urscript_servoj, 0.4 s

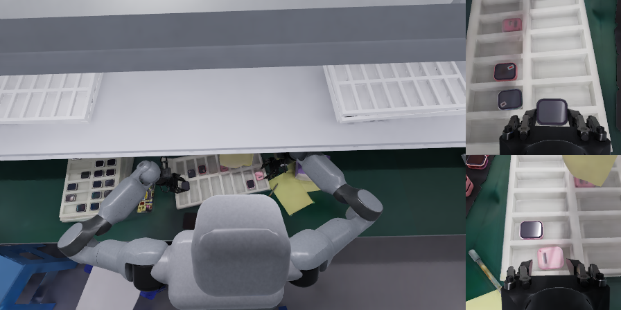R joints -17 35 -35 84 8 -9 -69, 436 -184 58, -9 45 -89, 98 19 0, 58. L joints 37 -27 16 -101 -3 26 60, 372 234 73, 5 -40 -91, -99 -12 -1, 50. Camera 6 -33 1343, 39 1 -92, -2 -100 -2
servoj([-0.2886, 0.6170, -0.6077, 1.4630, 0.1385, -0.1566, -1.2007]) # right
rq_move(89) # right
servoj([0.6437, -0.4747, 0.2860, -1.7696, -0.0533, 0.4625, 1.0486]) # left
rq_move(113) # left

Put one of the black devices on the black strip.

servoj([-0.2860, 0.6170, -0.6076, 1.4616, 0.1404, -0.1547, -1.2029]) # right
rq_move(90) # right
servoj([0.6817, -0.4514, 0.2907, -1.8390, -0.0574, 0.4867, 1.0244]) # left
rq_move(147) # left
